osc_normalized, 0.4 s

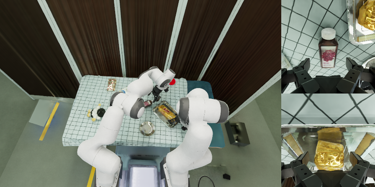R 393 -262 31, 47 42 -78, -66 75 0, 85. L 546 -72 98, -23 45 -86, -89 -46 0, 77. Camera -155 31 1224, 55 -1 -83, 1 -100 2

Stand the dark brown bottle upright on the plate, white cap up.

[-0.062, -0.055, 0.110, 0.000, 0.000, 0.000, -1.00, -0.032, 0.056, -0.105, -0.010, 0.002, -0.024, -0.80]
